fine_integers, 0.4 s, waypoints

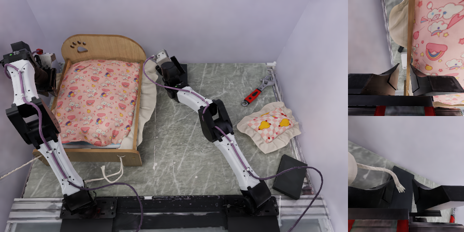R 659 -24 64, 97 -1 -25, 13 -83 54, 53. L 441 499 145, 36 -1 -93, -1 -100 1, 31. Camera -173 19 969, 52 -3 -86, -2 -100 3
65927,-2374,6412,21395,6395,16504,5285,44067,49886,14503,30786,-75,5687,3124

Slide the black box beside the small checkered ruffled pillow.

66319,-180,2741,21367,7387,16146,5204,45640,49116,16526,30444,-278,7319,3064
